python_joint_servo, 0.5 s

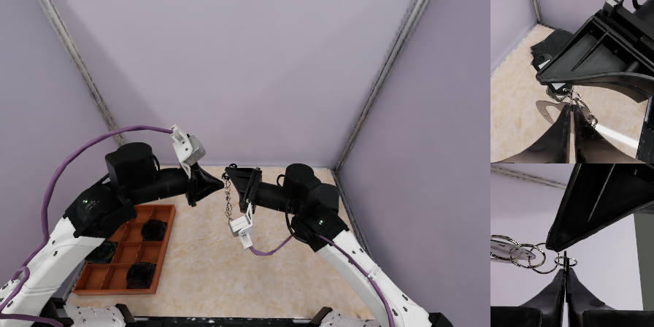R joints 37 71 82 -13 -37 -105, 281 -15 468, 29 96 -2, -20 8 98, 4. L joints -41 79 106 -36 23 4, 252 7 463, 43 -89 -16, -90 -44 1, 2. Camera -68 -52 857, 70 -1 -71, 1 -100 2
right.servo_j([0.638, 1.243, 1.431, -0.220, -0.646, -1.828])
right.gripper.move(0.004)
left.servo_j([-0.717, 1.382, 1.845, -0.633, 0.400, 0.066])
left.gripper.move(0.002)

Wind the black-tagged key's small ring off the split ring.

right.servo_j([0.627, 1.275, 1.429, -0.187, -0.661, -1.828])
right.gripper.move(0.000)
left.servo_j([-0.717, 1.382, 1.845, -0.633, 0.403, 0.066])
left.gripper.move(0.000)
